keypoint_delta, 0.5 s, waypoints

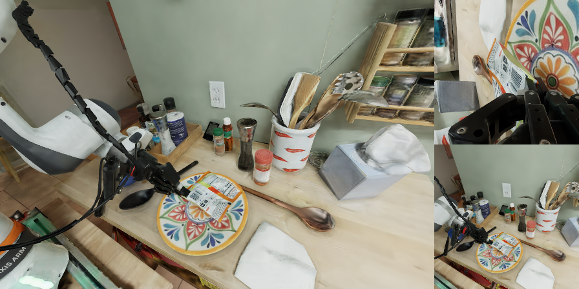R -121 371 293, 80 51 -33, -48 86 17, 7. Camera 449, -5 59 81, 100 8 0

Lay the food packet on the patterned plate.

R476532501497503496504492495
